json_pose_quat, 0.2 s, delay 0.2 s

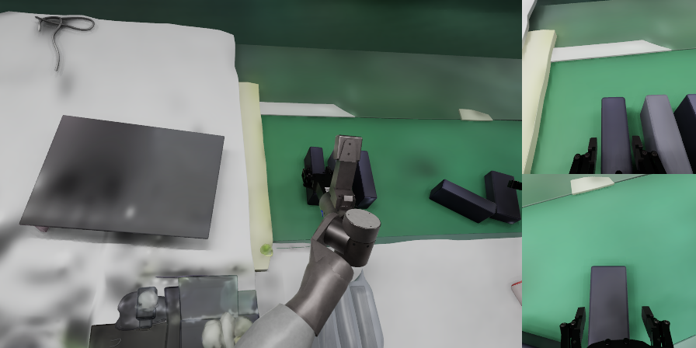R 473 -568 54, 60 -21 -77, -33 -94 0, 69. L 550 -59 18, 84 -7 -53, -9 -100 -1, 42. Camera 149 197 682, 50 -15 -85, -8 -99 13
{"right": {"position": [0.473, -0.568, 0.054], "rotation": [0.055, 0.929, -0.157, 0.331], "gripper": 0.069}, "left": {"position": [0.550, -0.059, 0.018], "rotation": [0.019, 0.874, -0.041, 0.483], "gripper": 0.042}}

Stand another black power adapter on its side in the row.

{"right": {"position": [0.471, -0.565, 0.001], "rotation": [0.053, 0.930, -0.156, 0.328], "gripper": 0.070}, "left": {"position": [0.540, -0.087, 0.095], "rotation": [0.104, 0.887, 0.015, 0.450]}}
